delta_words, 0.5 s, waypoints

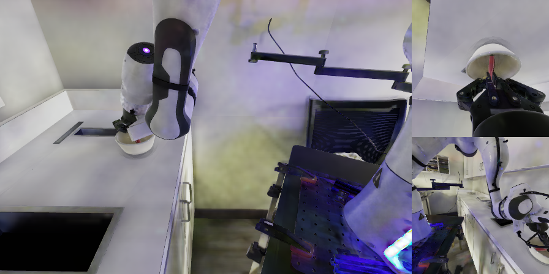R -248 349 592, -36 82 44, -77 1 -64, 12. Camera 412, 0 53 85, 100 0 0

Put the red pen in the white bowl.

R left 2 down 3 away 1 tipaway 0 close 11
